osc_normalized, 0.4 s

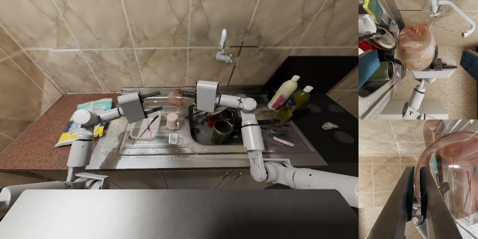R 575 -8 234, 41 90 -12, -4 -11 -99, 6. L 552 109 201, 42 -91 0, 0 0 100, 94. Base. Head 0 49. Camera 61 1 614, 66 0 -75, 0 -100 0

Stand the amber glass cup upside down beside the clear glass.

[0.000, 0.000, 0.000, 0.000, 0.000, 0.000, 0.98, 0.102, -0.284, -0.060, -0.012, 0.005, 0.009, -0.99, 0.000, 0.000, 0.000, 0.000, 0.000]
